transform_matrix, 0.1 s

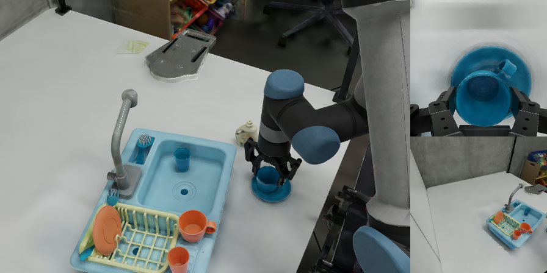R 381 -152 46, 0 0 -100, -100 7 0, 54. Camera 215 508 887, 31 -61 -73, -89 -46 0
matrix: -0.072 -0.997 0.002 0.381 -0.997 0.072 0.001 -0.152 -0.002 -0.002 -1.000 0.046; gripper: 0.054

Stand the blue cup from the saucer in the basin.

matrix: -0.072 -0.997 -0.004 0.381 -0.997 0.072 -0.002 -0.151 0.003 0.003 -1.000 0.059; gripper: 0.014
